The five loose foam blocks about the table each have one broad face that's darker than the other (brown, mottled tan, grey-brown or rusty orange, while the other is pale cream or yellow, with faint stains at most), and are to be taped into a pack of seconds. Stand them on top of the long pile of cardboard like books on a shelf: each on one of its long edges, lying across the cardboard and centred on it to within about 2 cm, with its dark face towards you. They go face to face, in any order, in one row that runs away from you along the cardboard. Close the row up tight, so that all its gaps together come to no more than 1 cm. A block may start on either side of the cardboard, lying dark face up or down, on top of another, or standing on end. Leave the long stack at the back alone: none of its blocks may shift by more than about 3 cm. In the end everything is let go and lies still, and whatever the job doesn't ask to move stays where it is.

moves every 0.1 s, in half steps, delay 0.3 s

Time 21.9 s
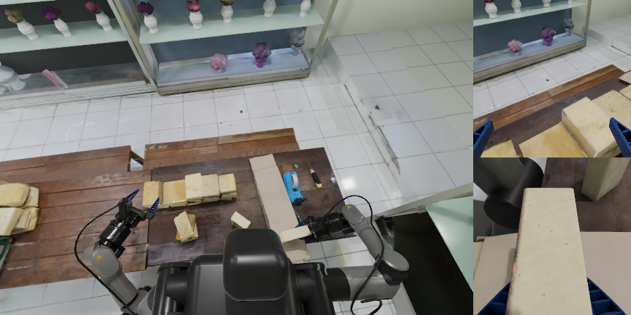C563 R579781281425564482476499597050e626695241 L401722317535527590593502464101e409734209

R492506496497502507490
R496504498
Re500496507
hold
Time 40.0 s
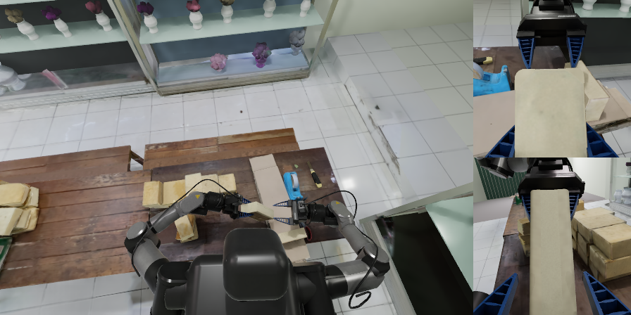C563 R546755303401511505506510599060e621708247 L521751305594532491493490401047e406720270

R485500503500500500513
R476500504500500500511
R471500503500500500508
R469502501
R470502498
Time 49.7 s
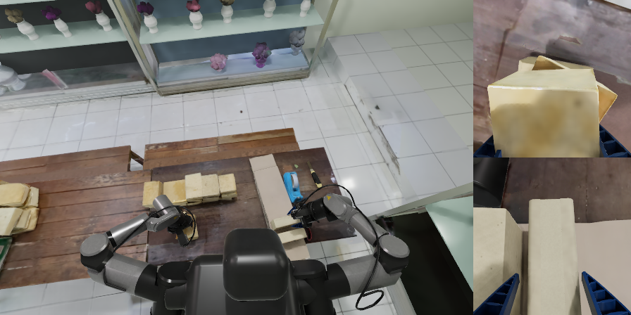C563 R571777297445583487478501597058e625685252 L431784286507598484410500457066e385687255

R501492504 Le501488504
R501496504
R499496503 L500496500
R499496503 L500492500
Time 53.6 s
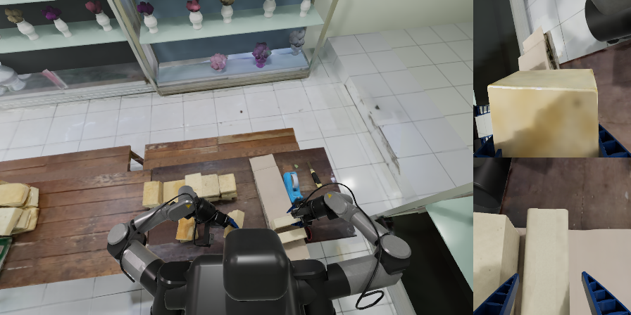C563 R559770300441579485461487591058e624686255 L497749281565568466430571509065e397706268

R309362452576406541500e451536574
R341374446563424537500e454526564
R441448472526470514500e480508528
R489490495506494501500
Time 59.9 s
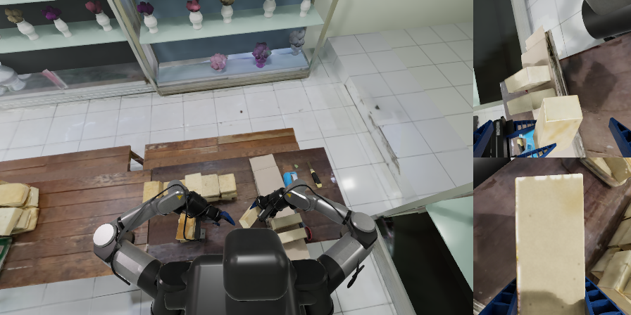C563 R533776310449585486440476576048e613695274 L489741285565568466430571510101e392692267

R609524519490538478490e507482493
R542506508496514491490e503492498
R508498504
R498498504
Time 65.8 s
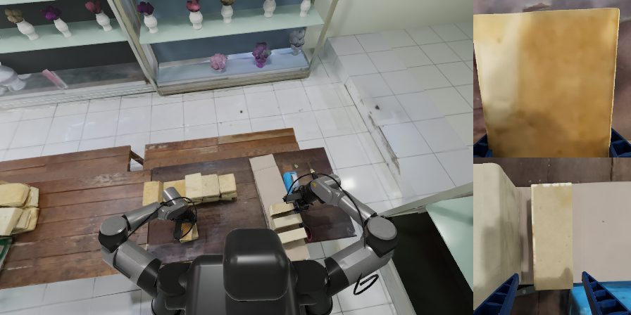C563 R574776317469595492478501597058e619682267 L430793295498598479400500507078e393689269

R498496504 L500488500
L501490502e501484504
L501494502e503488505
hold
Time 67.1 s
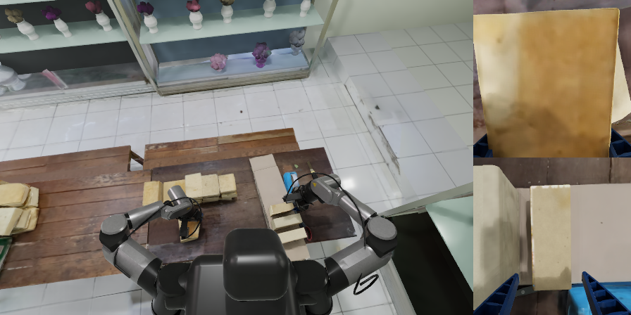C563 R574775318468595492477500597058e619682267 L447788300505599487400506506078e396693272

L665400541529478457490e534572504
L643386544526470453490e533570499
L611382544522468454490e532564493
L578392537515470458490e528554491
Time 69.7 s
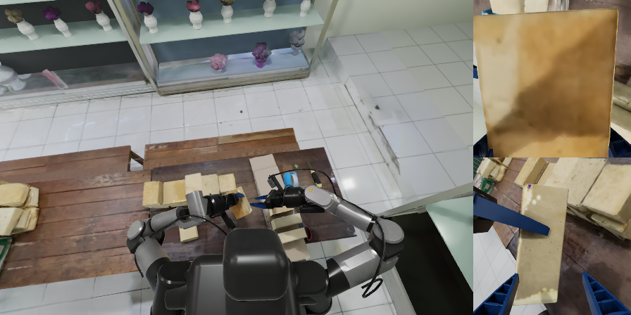C563 R518740312413549508545570555058e620676264 L501748318554578533423561482077e409718273

hold
hold
hold
hold
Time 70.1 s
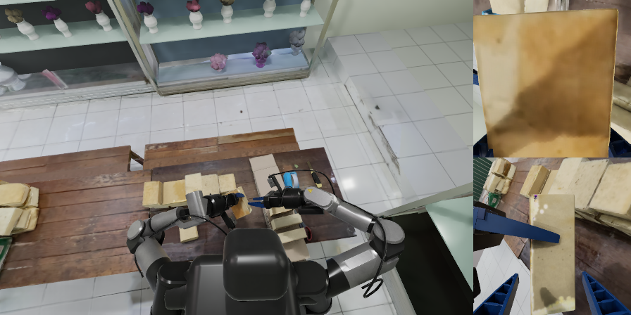C563 R517739312412548509545573552058e620676264 L501748318554578533423561482077e409718273

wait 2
R498502501500500500505
R495502503500500500505
R486506504500500500514 Le483470507
R480510509500500500512 Le480460509
R477512508500500500510 L496502501
R476512507
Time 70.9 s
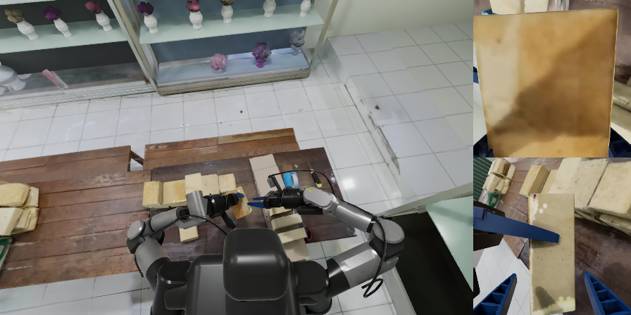C563 R516739313413548509545573552067e620676265 L502747318554577532423561481077e408717274

R474514505 Le484468506
R482510505 Le481462508
R482510505
R477514506
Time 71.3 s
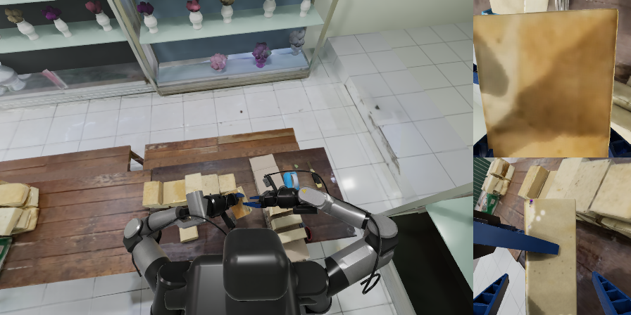C563 R511742314413548509545573552077e618679269 L502748318554578533423561482077e406713275

R473516503
R479512502 Le489472505
R484508501500500500495 Le489472505
R485508503500500500495
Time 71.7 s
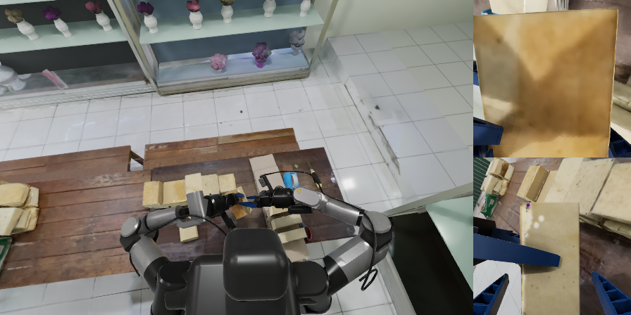C563 R507745314413548509545573552077e615680272 L501748318554578533423561482077e405710275

R489506502500500500460
R495504503499500498460
R499502503499500498460
R498500501500500500460
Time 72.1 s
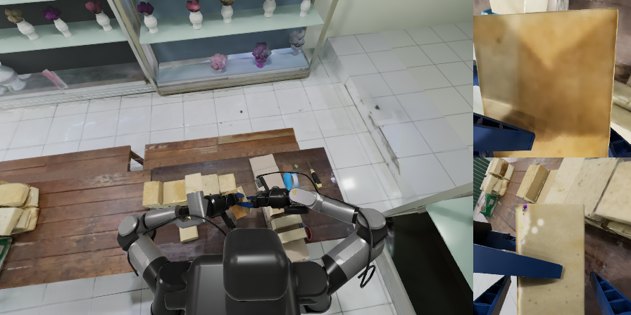C563 R504746315413548509545573552059e614682274 L501748318553578533423561482077e404707276

R498500501500500500460 L500500500500500500525
R498500501500500500460 L500500500500500500525
L500500500500500500520e494486502
Le494486502
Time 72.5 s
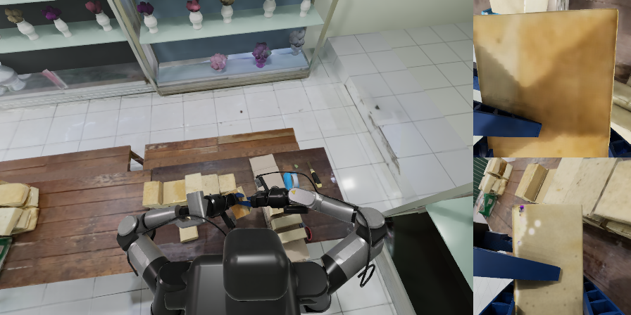C563 R504746315413548509546573551048e613682275 L501748318554578533423561482089e404706276

L493492497
L488484493
L488486496
L491488497
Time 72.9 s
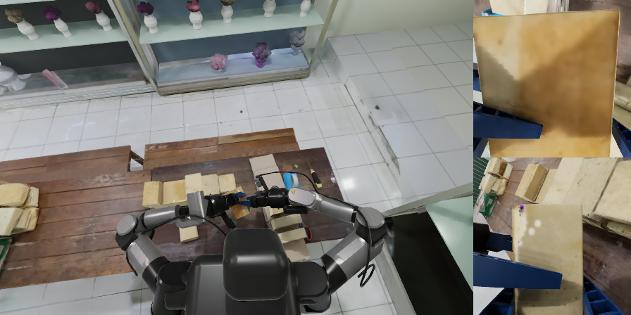C563 R504746315413548509546573551048e613682275 L501747317554578532423561482101e403705276

L489488495
L491486497
L491488497
L492488496
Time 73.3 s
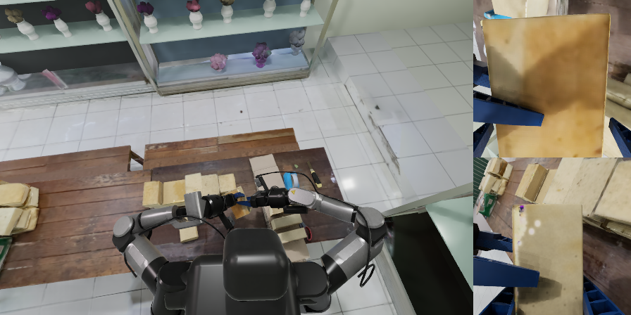C563 R504746315413548509546573551048e613682275 L499744316554578532423561482101e401703275

L493490497
L494492499e491478497
L493492500e489476495
L493492497
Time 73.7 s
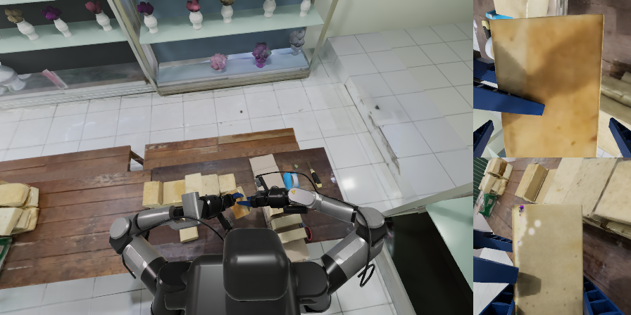C563 R504746315413548509546573551048e613682275 L498742315554578533423561482101e399700274

L495492496
L496492498
L496492501
L496492498
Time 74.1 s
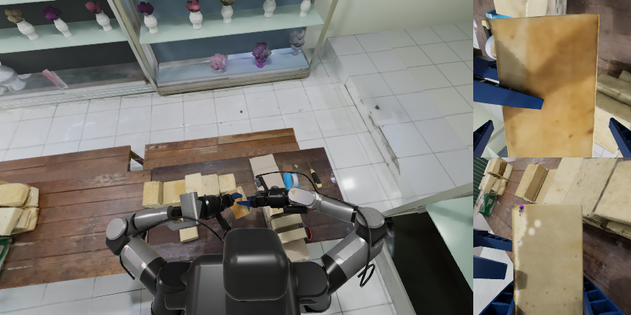C563 R504746315413548509546573551048e613682275 L496741315553578532422561482101e398698274

L496490498
L496490498
L494490499
L494490499
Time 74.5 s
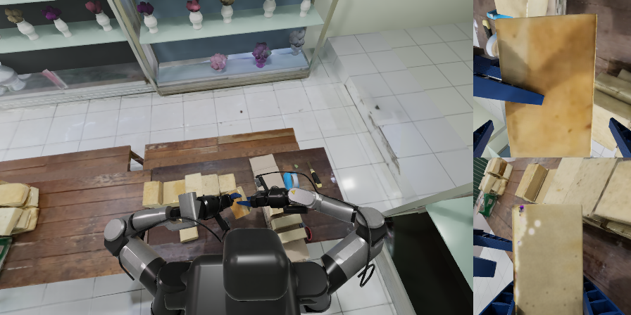C563 R504746315413548509546573551048e613682275 L496739314553578532423561482101e397697273

L497494499
hold
hold
hold
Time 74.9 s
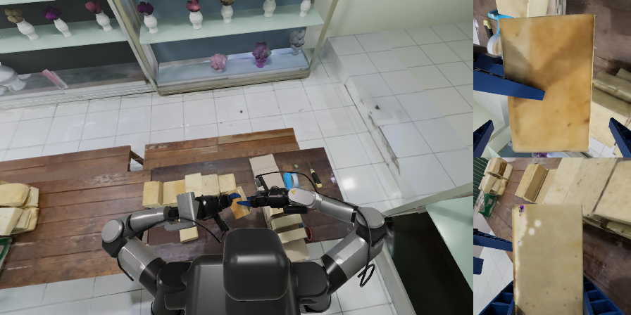C563 R504746315413548509546573551048e613682275 L495738314553578533423561482101e397696272

R504502502506496498490e500504500
R511512509520484494490e496508505
R523528520536468485490e491512511
R539546534547456476490e485518517
R557558546554450469490e482522519
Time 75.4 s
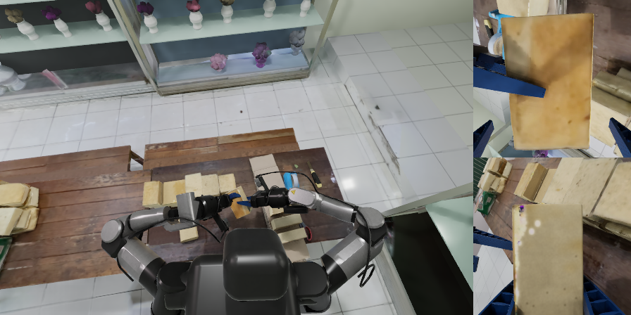C563 R505747316414550508544568559048e613682276 L495738314554578533423561482101e396695272

R580570555556444462490e482524519
R603578561551442458490e479526519
R622578563542444455490e477526520
R632572556534448453490e478526517
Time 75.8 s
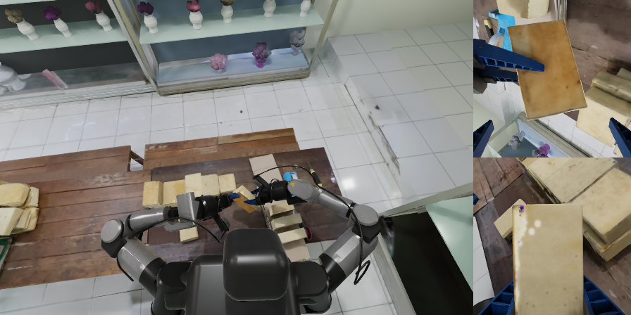C563 R517760324426568499525528593048e609686279 L495738314554578533423561482101e396695272

R628558544523456456490e480524516
R617544530512466463490e482520512
R592530518505474472490e485516510
R554518509501486483490e490510507
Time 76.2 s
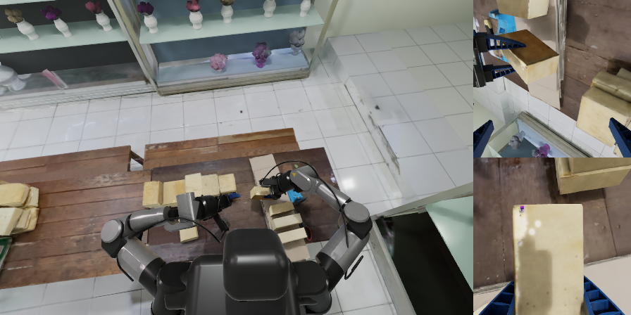C563 R545776335456589496490500599048e605691283 L495738314554578533423561482101e396695272

R518506502499496496490e495506503
hold
hold
hold
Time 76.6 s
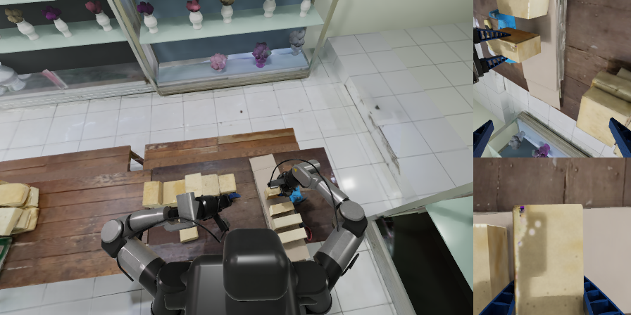C563 R558780337469595493478500598048e603693284 L495738314554578533423561482101e396695272

hold
L475528502497498507500e492502488
L409602501493496526500e473502460
L324686478486496551500e455500429
L260728425472500567500e449492409
L346640435477500542500e470494445
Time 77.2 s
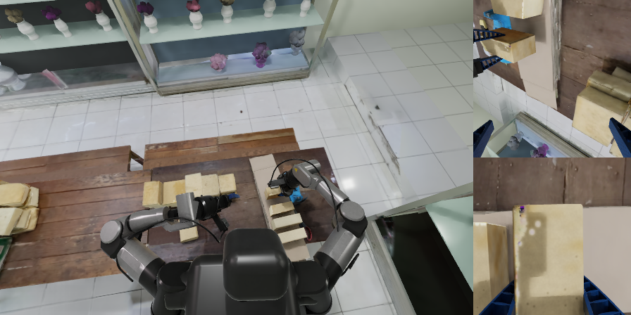C563 R558780337469595493478500598048e603693284 L487746314547582533418554482101e394695268

L346618406476504540500e477486448
L314622377474512547500e473476439
L340598376471506539500e480480448
L436536444487502516500e494492480
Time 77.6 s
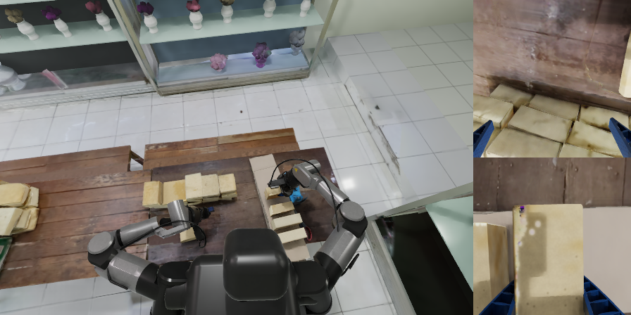C563 R558780337468595493478500598048e603693284 L444783298510598516403513480101e386693254

L485508488
hold
hold
hold
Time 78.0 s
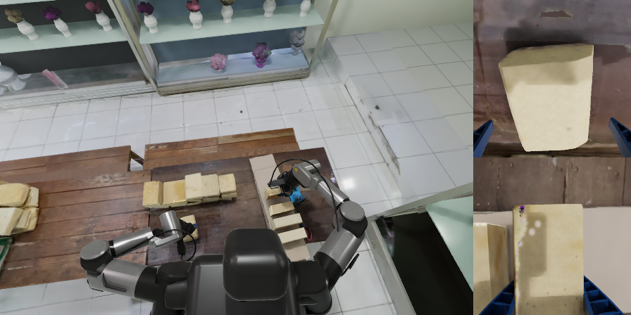C563 R558780337468595493478500598048e603693284 L430791286498600507402500481101e384691249

R499510496 L498502501499500506500
R500518493 L501504502498498508500
R502526489 L508504502499498510500
R504530488 L504504502498498516500
R503532486 L508504502497498514500
R501528487 L507504503499498513500
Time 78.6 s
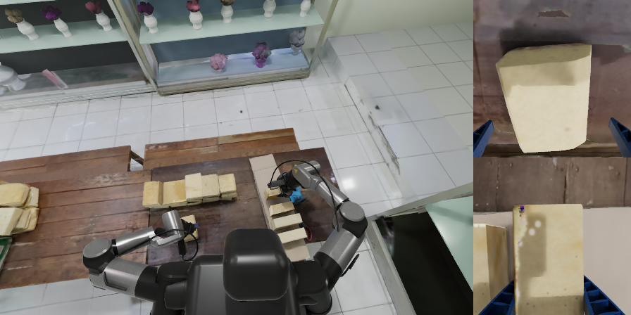C563 R558782337468595494478499598048e604694283 L430792287493600506402494480101e385694251

R499524488 L505512504498496518500e530526552
R499524488 L508520502496494522500e543532568
R502516492499498498514 L506522506498498518500
R501508494499498498510 L503526505498500511500
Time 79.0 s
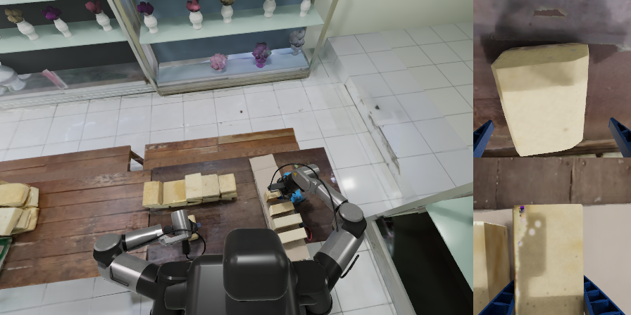C563 R558787335468595493478500598048e604696283 L431794286482598504404483477101e389701258

R502504499499500498508 L500516500
L496512501e507484522
L490514499e504476521
R506490501 L483510499502500499500
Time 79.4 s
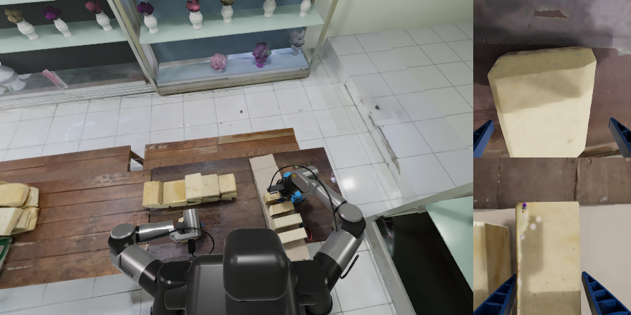C563 R558789334468595493477500597058e604697282 L432798287473596502406474476101e395705265

R508478502 L485508496503500493500
R509470503 L487506494503500491500
R508470504 L491506494502500489500e483468490
R506470506 L493504497502500489500e486468490
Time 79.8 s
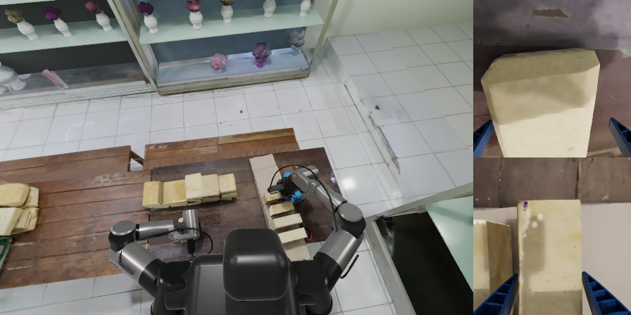C563 R559787333469595492477501597058e604696282 L430801287477597503405479476101e393701265

R505476504 L494502499503500493500
R505474504 L496508498504500488500
R507474503 L497514495505500479500
R503480505 L491510494504498488500
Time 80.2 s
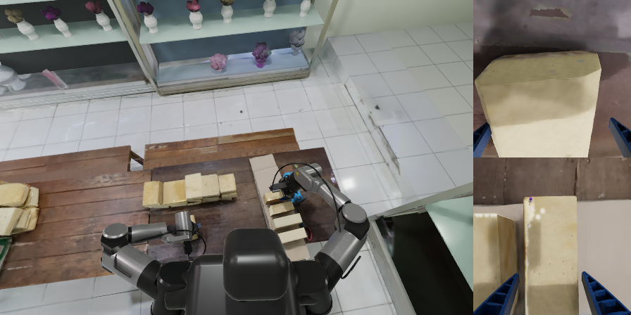C563 R561782334469595492478501597058e606694282 L429802287484599505404486475101e390696262

R499492503 L492514496501498494500
L497518499502500492500
L493514497
L492514496
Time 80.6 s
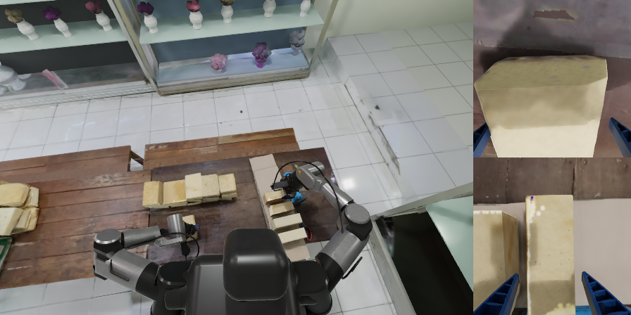C563 R562779334469595492478501597058e606692281 L429804287496600508403498475101e387693257

L499516498
L499516496
L501512497
L501510497
